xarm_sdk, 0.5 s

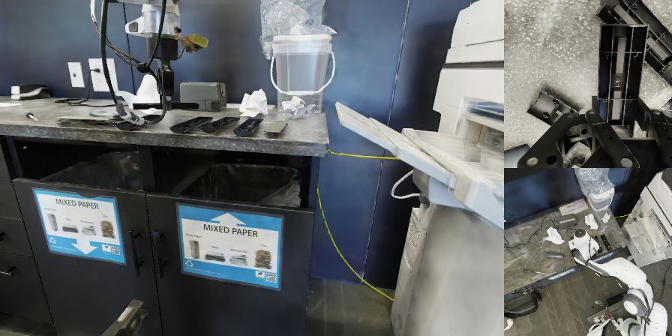R 739 120 54, -3 2 -100, -80 -59 1, 44. Camera 26 -262 149, 92 19 -33, 20 -98 1
arm.set_servo_cartesian([738.5, 120.4, 53.7, 179.5, 1.8, -53.5])
arm.set_gripper_position(423)

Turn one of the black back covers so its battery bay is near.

arm.set_servo_cartesian([742.4, 120.9, 53.1, 179.6, 0.4, -117.8])
arm.set_gripper_position(40)
